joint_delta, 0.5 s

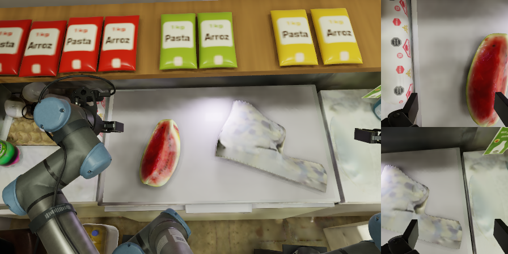R joints -72 -53 -111 -77 82 15, 371 -364 429, 50 1 -87, 0 -100 -1, 88. L joints -48 -66 -116 -78 78 38, 395 411 304, 28 -4 -96, 3 -100 5, 88. Camera 78 93 1122, 38 5 -92, 6 -100 -3

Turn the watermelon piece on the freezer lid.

L431238382646660453500
